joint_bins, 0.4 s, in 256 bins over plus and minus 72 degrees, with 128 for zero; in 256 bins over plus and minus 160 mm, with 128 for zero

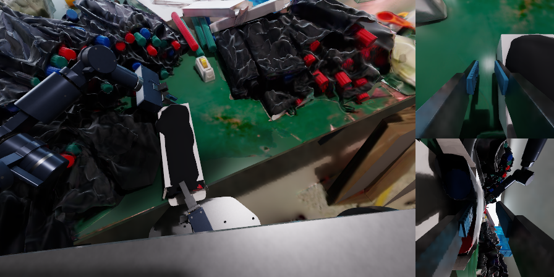R joints 70 -107 19 56 -129 -61 -155, 279 52 54, 93 38 -1, 1 1 100, 32. L joints -137 -94 136 -55 -59 65 50, 631 77 35, 9 -64 -76, -99 -13 -1, 24. Torso joints 489. Base. Head -6 63. Camera 154 -7 619, 45 -5 -89, -10 -99 0

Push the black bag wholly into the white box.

130 127 130 127 128 129 128 90 128 128 128 128 128 128 128 71 128 128 128 128 128 128
